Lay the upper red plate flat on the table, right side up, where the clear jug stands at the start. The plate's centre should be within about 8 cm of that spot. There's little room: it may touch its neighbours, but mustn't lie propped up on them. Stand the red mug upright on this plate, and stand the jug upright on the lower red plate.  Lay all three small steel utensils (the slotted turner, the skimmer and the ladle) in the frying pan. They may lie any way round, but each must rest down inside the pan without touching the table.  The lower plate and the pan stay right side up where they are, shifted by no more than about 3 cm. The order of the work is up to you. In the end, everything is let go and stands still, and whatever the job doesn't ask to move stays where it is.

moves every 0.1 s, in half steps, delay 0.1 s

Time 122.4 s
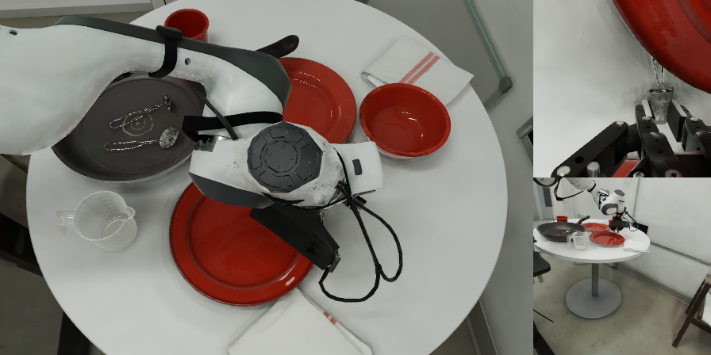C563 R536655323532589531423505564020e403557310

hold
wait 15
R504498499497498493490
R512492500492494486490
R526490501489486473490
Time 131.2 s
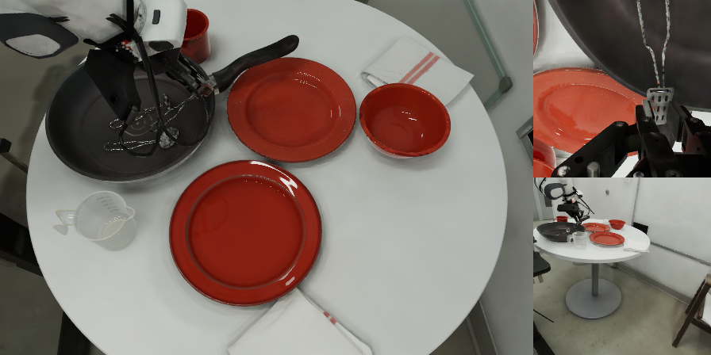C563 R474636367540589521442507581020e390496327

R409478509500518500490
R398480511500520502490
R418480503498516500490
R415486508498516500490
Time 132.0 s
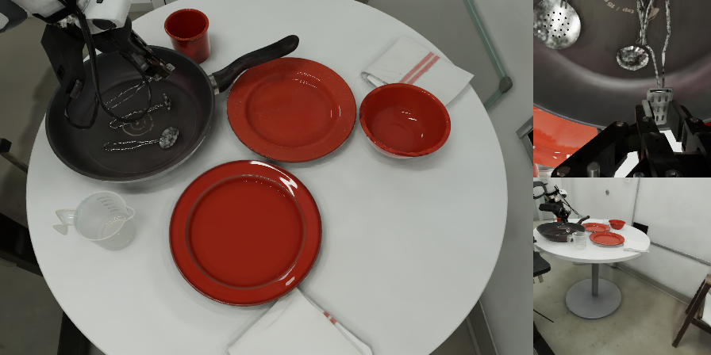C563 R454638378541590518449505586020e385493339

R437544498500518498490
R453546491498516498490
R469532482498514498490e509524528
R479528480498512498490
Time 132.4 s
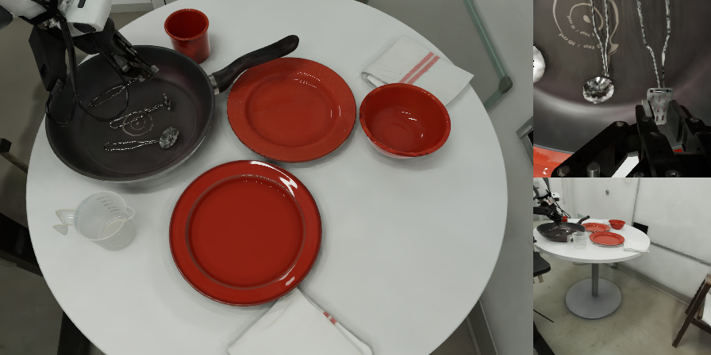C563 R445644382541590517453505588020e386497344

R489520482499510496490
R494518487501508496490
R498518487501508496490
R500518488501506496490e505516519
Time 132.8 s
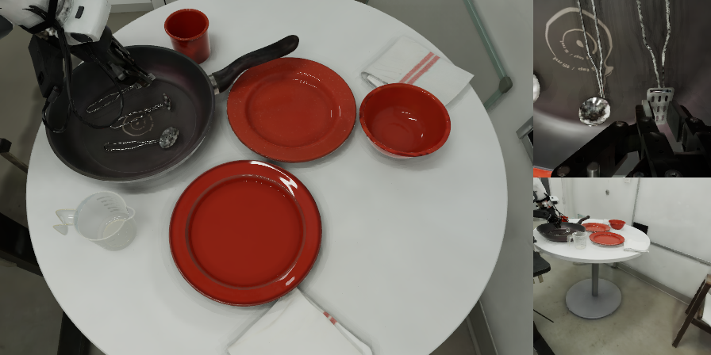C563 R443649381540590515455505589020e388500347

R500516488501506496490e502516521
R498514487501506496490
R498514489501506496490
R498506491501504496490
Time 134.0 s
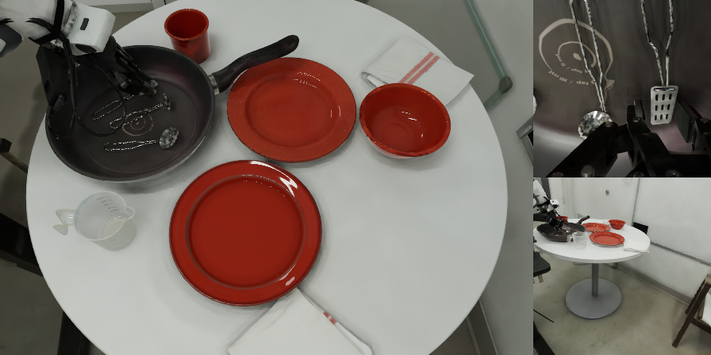C563 R444653381542590514458506590034e389504350

R493494493
R497494495
R500492498
R500492500
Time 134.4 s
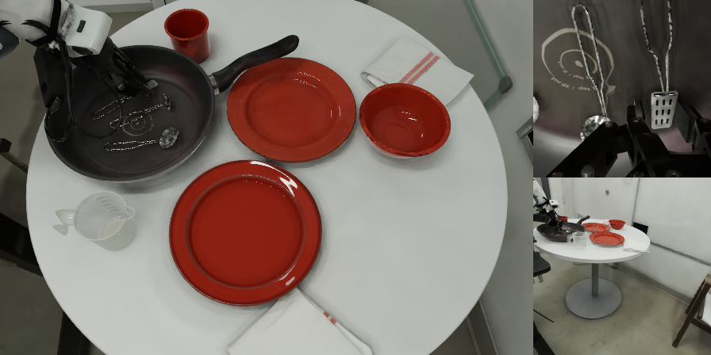C563 R443653380542590514458506591034e389504351

R502494500
R500494500
R500494500
R498496500
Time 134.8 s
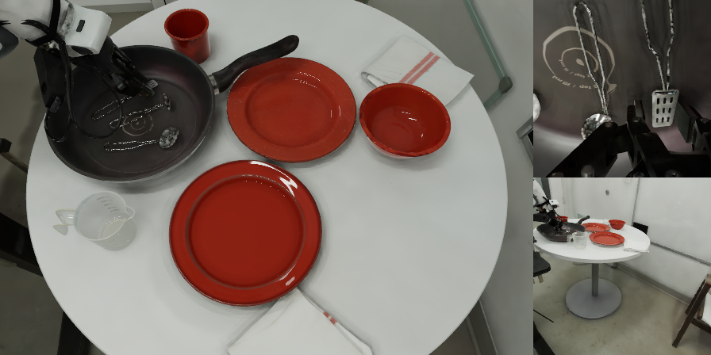C563 R443653380543589514458506591034e389504351

hold
hold
hold
hold
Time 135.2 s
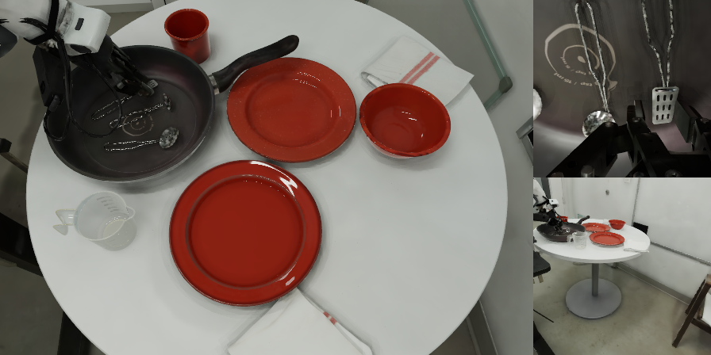C563 R443652380543589514458506591034e389503351

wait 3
R500468502499498504500
R500436502499496506500
R510392510494490519500
R519360516490484533500
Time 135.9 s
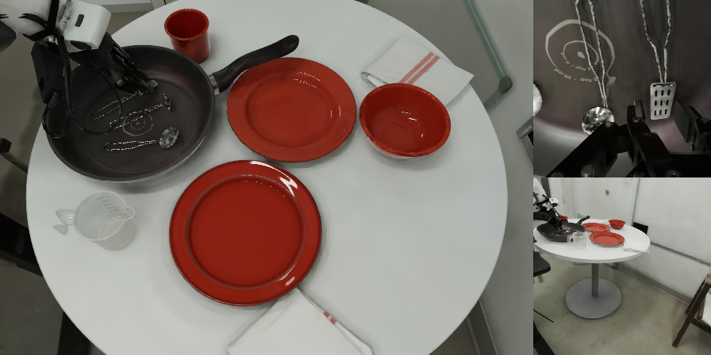C563 R443650380541590514457505590034e385499351

R544354535486482540500
R568356560488480542500
R575394577491480537500e441468532
R576442573492484531500
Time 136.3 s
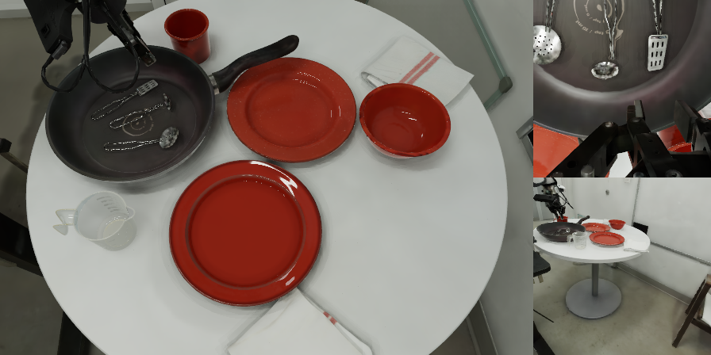C563 R450626386517598511448500586034e369483352

R574488553489488524500
R571514534488492518500
R564526528489492514500
R557528531492494511500
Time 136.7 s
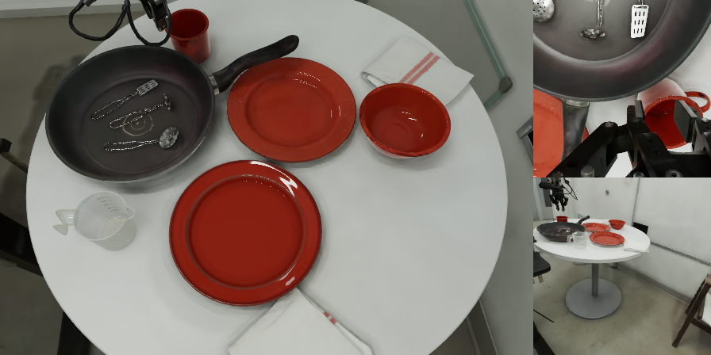C563 R455621392506599509444496583034e367482354

R551524530492494509500
R548522527495496507500
R545518523495496505500
R541518520495496505500
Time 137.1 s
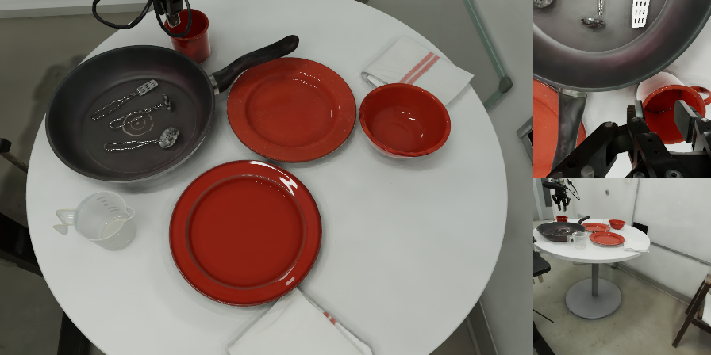C563 R459621395501600506442496582034e370486356

R539518520495496505500
R539518520497498506500
R535520517
R532522512
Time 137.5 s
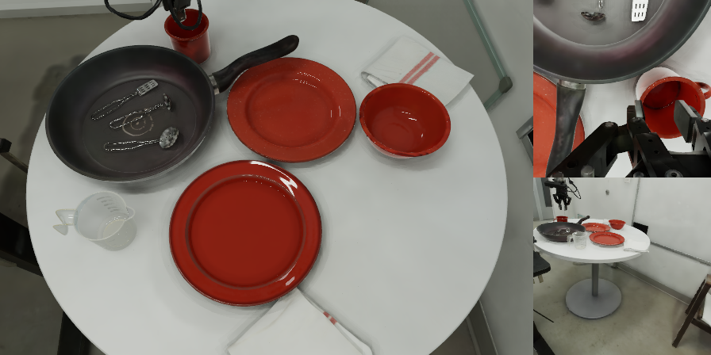C563 R462621397498600504441495581034e372488358

R527522509
R523522506
R521520506
R521520508
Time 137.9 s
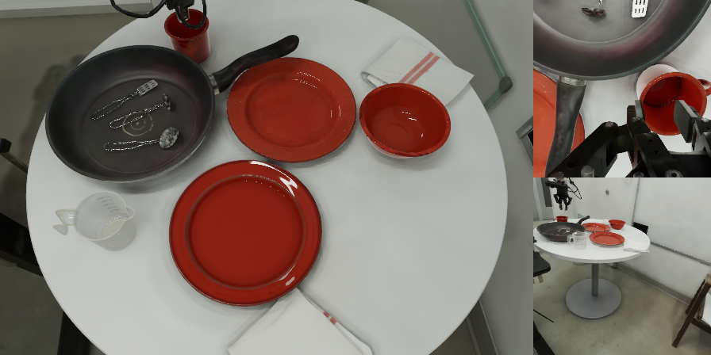C563 R463621397497600504441495581034e373490358

R519518508
R513514507
R507508507
R501502504
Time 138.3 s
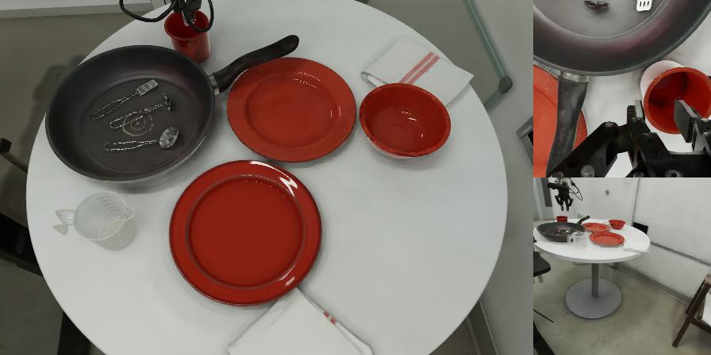C563 R465623397497600503441496581034e375492359

R497496504
R496494501
R496494499
R494496497
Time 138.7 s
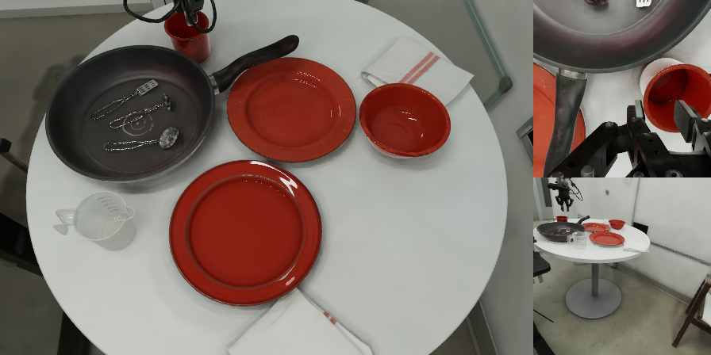C563 R466624398497600504441495581034e376493359

R494496497
R494496497
R494496497
R494496497
R494496497
R507522503500492500500
R519548508500484500500
R523556508500482500500
R527570509500484500500
R529574510500488498500
R528572511501490496500
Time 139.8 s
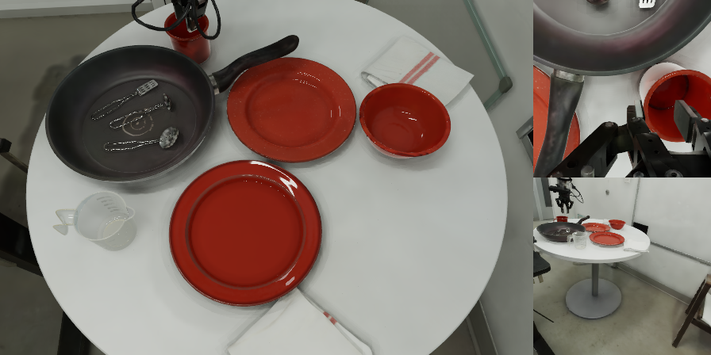C563 R466629398495600503438495578034e378496360

R528562511501490494500
R526554513501492494500
R526546513501492494500
R524542511503494494500
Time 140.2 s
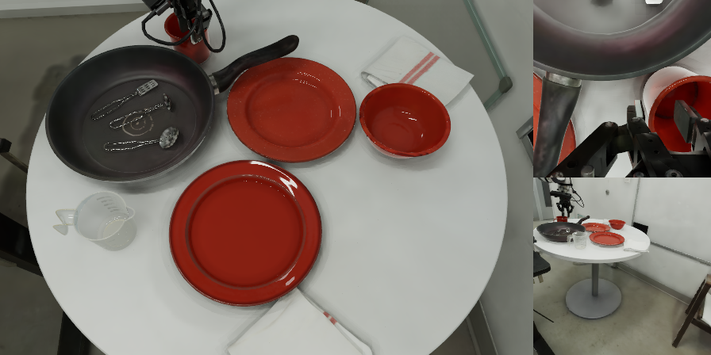C563 R466636398495600502436495577034e381500361

R524538511503494494500
R523538508503494494500
R523538508503494496500
R521536510503494496500
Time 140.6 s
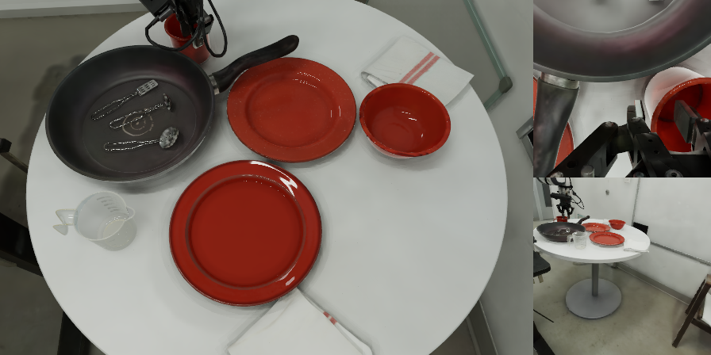C563 R466639399495600502436495577034e382502362

R521530510503494494500
R521526510503494494500
R521522510503494494466
R521520510503496494466
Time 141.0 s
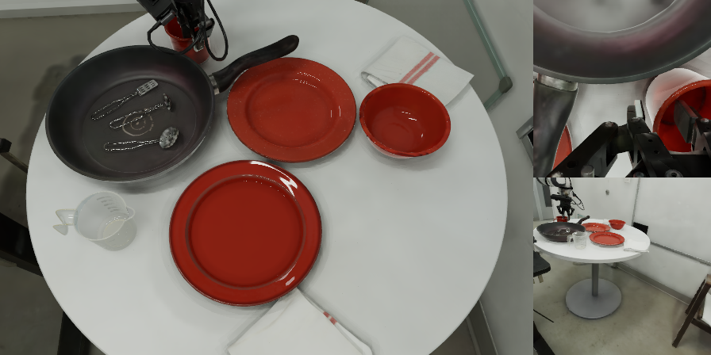C563 R466640399495600502436495577033e382503362

R521518508503496496468
R521518508503496496479
R517518507503496496489
R509518504502496498495
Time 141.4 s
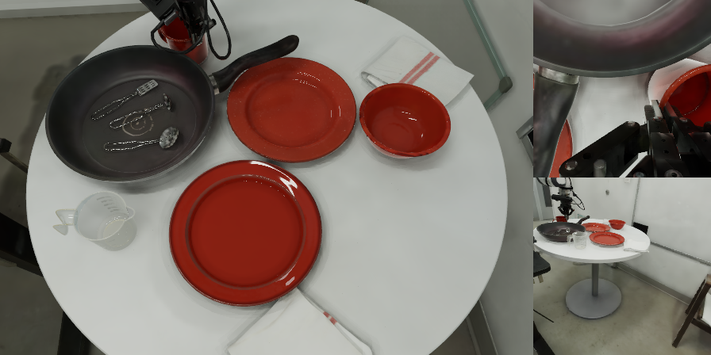C563 R468641400496600502435496576005e383504362

R506518501502498498495
R504516501500500498495
R502516500
R502516500
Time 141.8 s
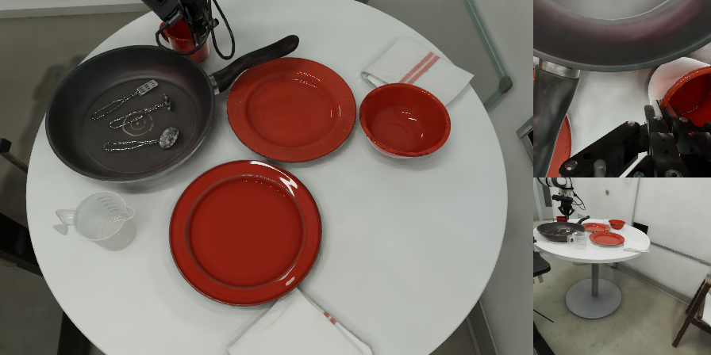C563 R469641400497600503434495575005e383505362

R502516500
R502516500
R500516498
R500516498
R500516498
R500516498
R500516498
R500516498
R500516498
R500516498
R500516498
R500516498
R498516498
R498516498
R498516498
R500484498500504500495
R501450496
R508406491500512500495
R511362486500520500495
R518332471500528502495
R502356476499524504495
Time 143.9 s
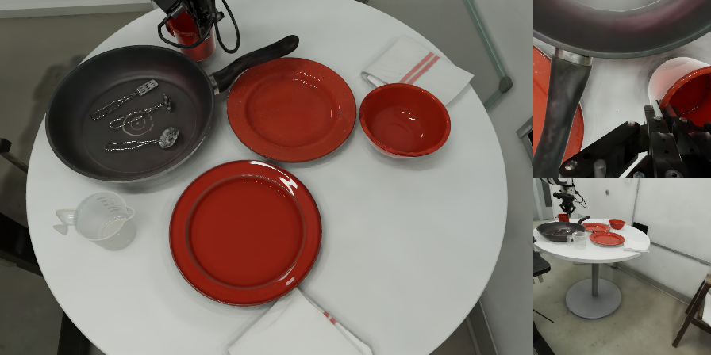C563 R473634399499600504436496577005e382502361

R504358466499526506495
R518372450497528506495
R537374434497530506495
R549392426497530506495
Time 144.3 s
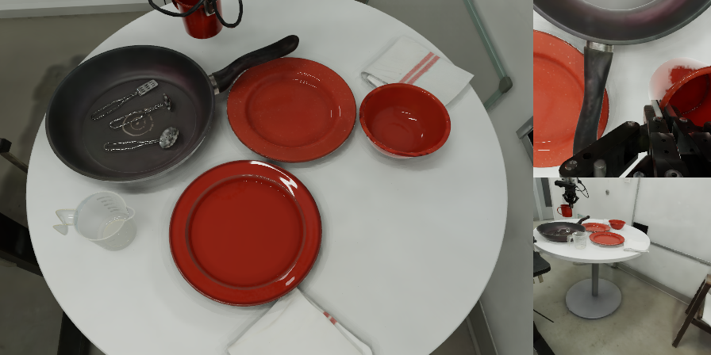C563 R479616394500600505445496583005e379495357

R551410426497528506495
R550426428499526506495
R532446451499520506495
R535460454499520506495
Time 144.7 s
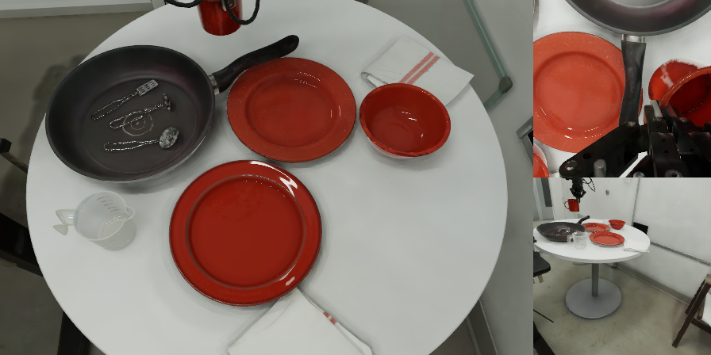C563 R488606383500600505454496589005e381494353

R541468455497522506495
R553472447497524506495
R542474459499520504495e526522481
R547482454499520504495e533530478
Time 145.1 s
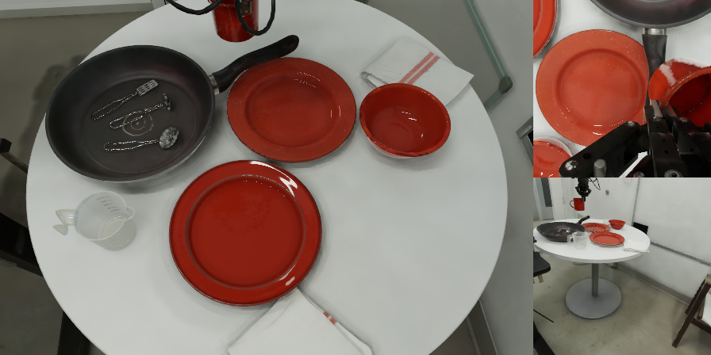C563 R495603376500600504460496592005e384497351

R550488452501522504495
R557492446499524506495
R544490460499520506495
R546504464501520504495
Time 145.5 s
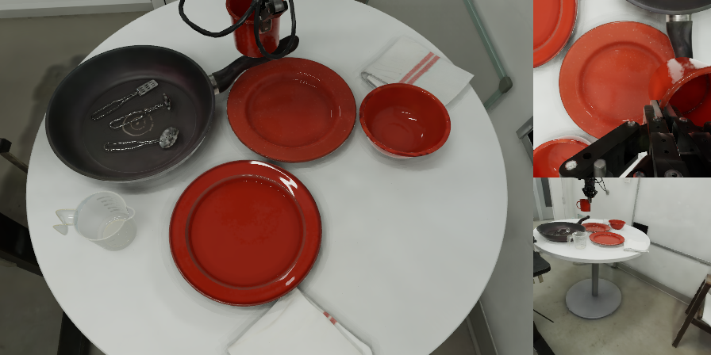C563 R503604367500600504467497594005e389502348

R545518468501520504495
R549530465501524504495
R537520474501520504495
R533532478501520504495
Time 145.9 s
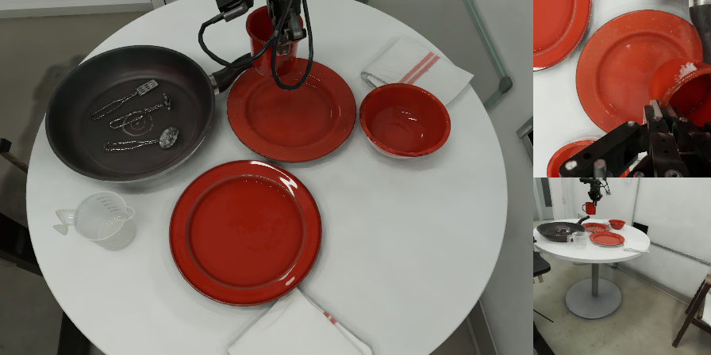C563 R510610360500600504474496596005e394510345

R527540485501520504495
R527552487501524504495
R520536492501520504495
R517542495502520502495
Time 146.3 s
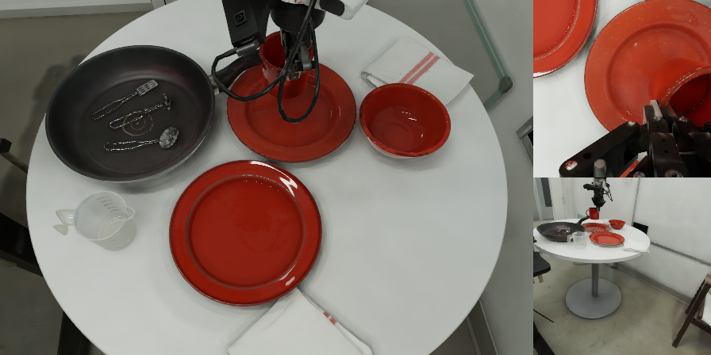C563 R515621356500600504481496598005e399521343

R514544499502520502495
R514544503500520500495
R514538503500518500495
R513530505500516498495
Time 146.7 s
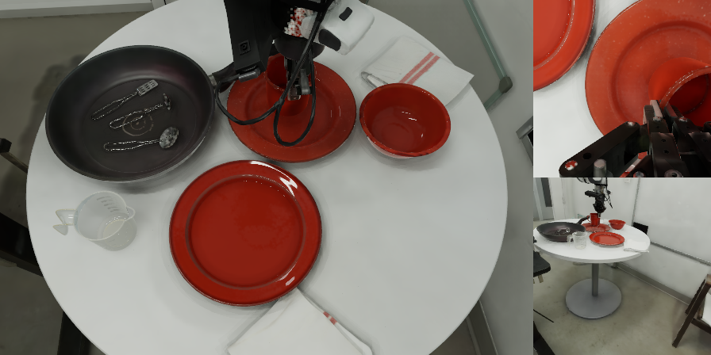C563 R515631355499600504487496599005e401529342

R513520507502512498495
R511510506502510498495
R511504506502510498495
R509498506500510498495
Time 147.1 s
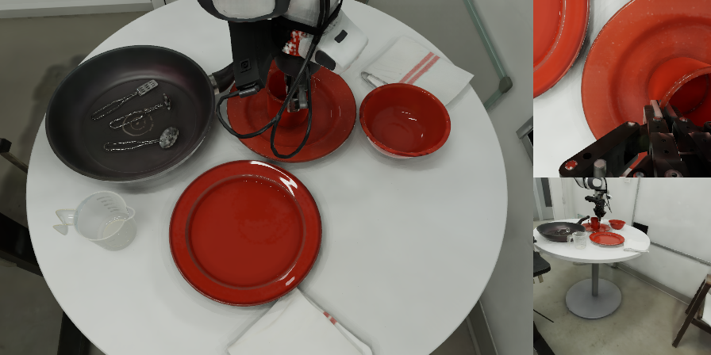C563 R515637355499600504489496599005e402533342

R509488506500510498495
R509488506500508500495
R507490505500508500495
R505490505500508500495
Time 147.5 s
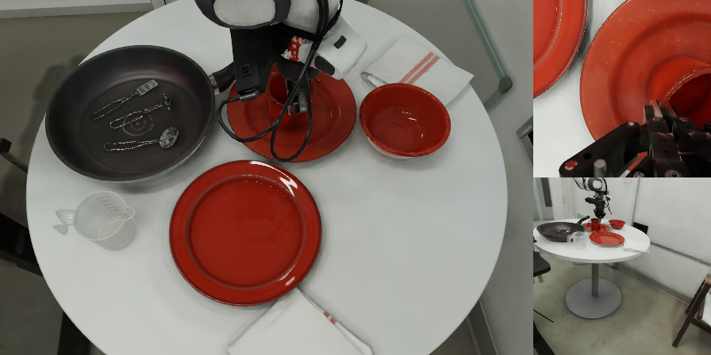C563 R516639355500600504489496599005e402535342

R503494505502508500495
R501496504502508502495
R501498504500508502495
R501500504500508502495
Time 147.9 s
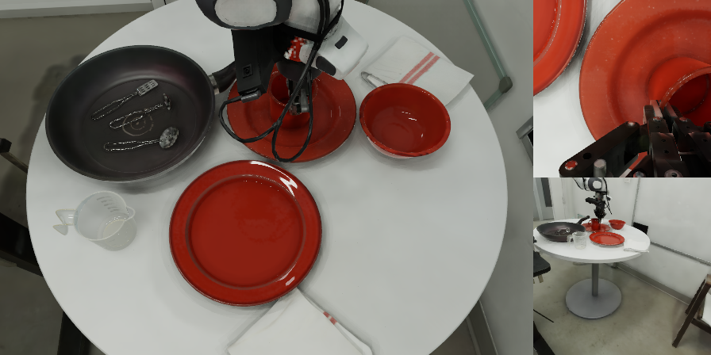C563 R517639355500600504489496599005e403536342

R499500504500508502495
R497500504500508502495
R495500503500508502495
R495500503500508502495
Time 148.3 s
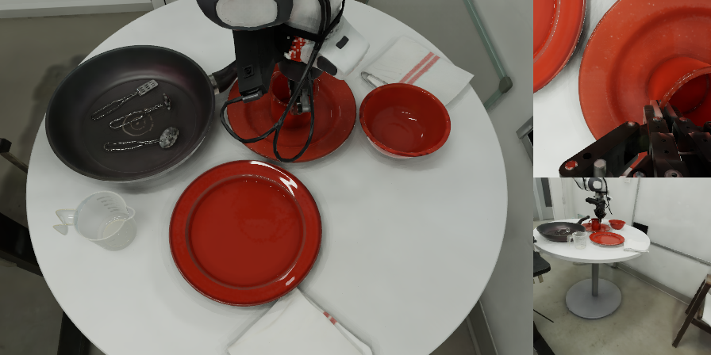C563 R517639355500600504489496599005e403536341

R495500503500508502495
R495500503500506502495
R495500503500506502495
R495500503
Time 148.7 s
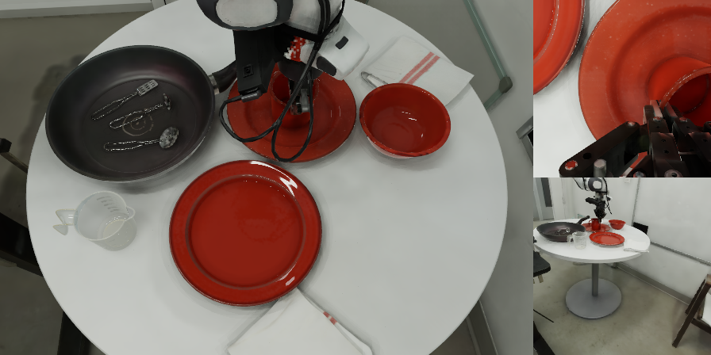C563 R517639355500600504491496599005e403536341

R496500501
R496500501
R496500501
R496500501
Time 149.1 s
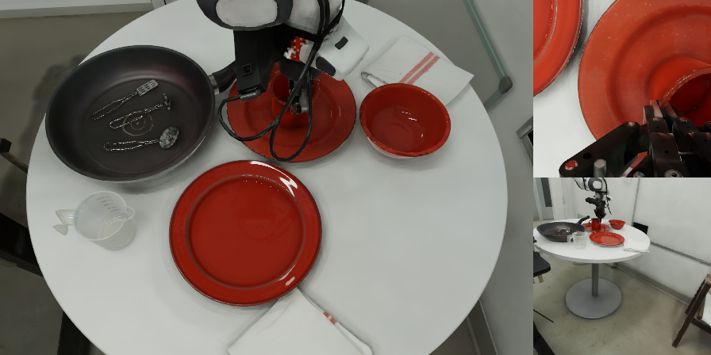C563 R517639355500600505492495600005e403536341

R496500501
R496500501500500502531
R496500501500500502531
R498498502500500502529
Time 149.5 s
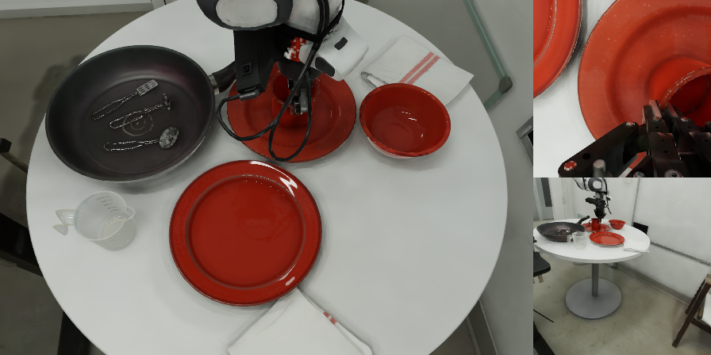C563 R517640356500600505493495600012e403536341

R502490498498500500520
R507482497498498498510
R507480497
R505484497
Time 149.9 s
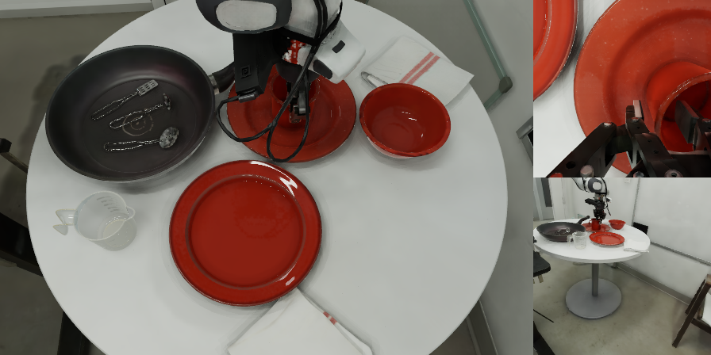C563 R516641356499600505493495600036e403537342

R501488494
R497492493
R495496493
R495498495
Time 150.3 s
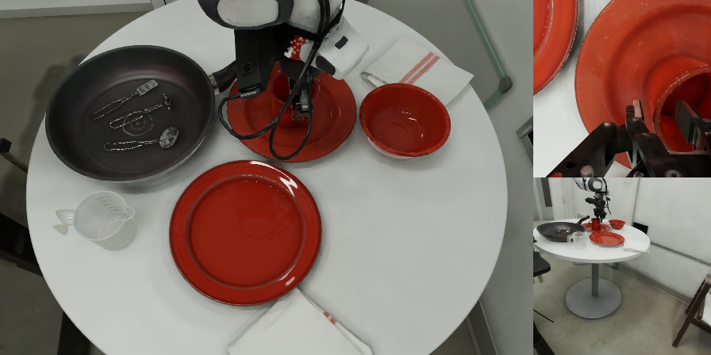C563 R517640356500600505493495600036e403537341

R494500497
R494500499
R494472497
R494442497
R475412483
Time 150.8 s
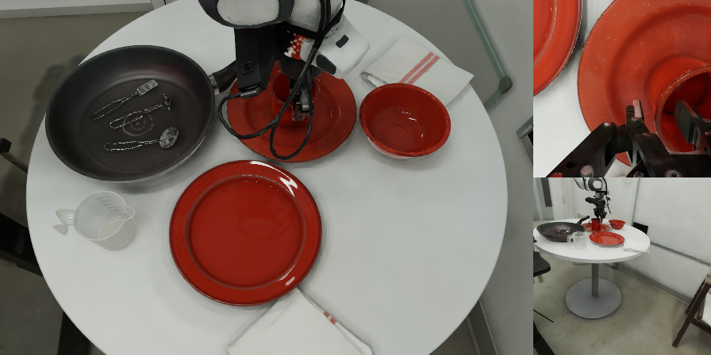C563 R517638356500600504493496600036e402535342

R455392469502498502500
R430414452
R411442443504496503500
R401470441504496501500
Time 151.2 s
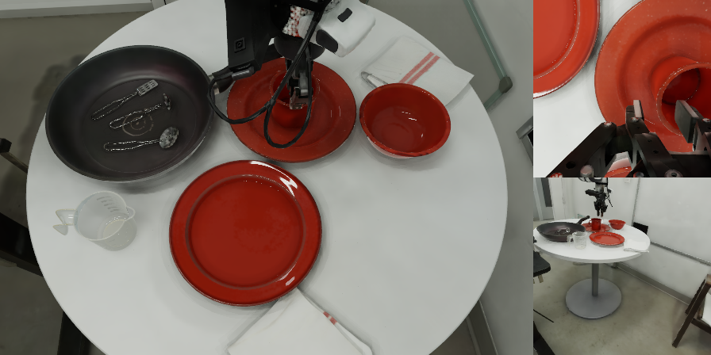C563 R514625351499600504493496600036e400522342

R397492440504496501500
R399500442504496499500
R403500445505496497500
R406496446505496495500
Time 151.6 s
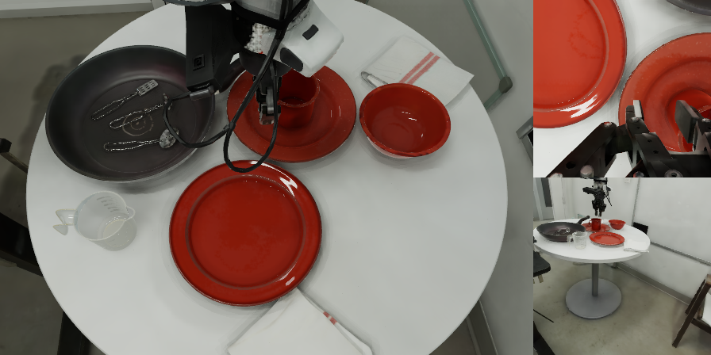C563 R501623341497600504492495600036e394507340

R410492448505496495500
R412490449505496495500
R416490450505496493500
R420490448505496493500
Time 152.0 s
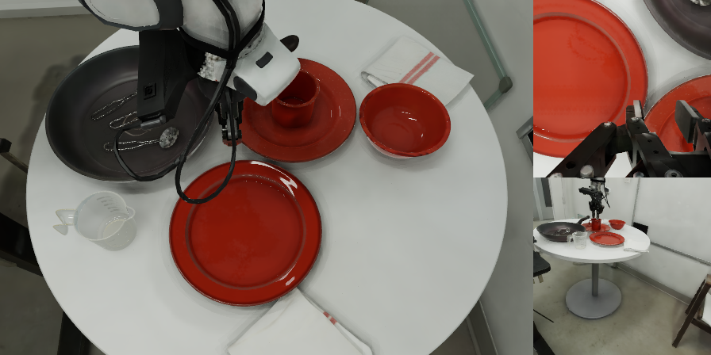C563 R488623332496600504490495599036e389497338

R423490447505498493500e454438463
R425490447507498493500e455442459
R427490445508498491500
R429488444506496491500
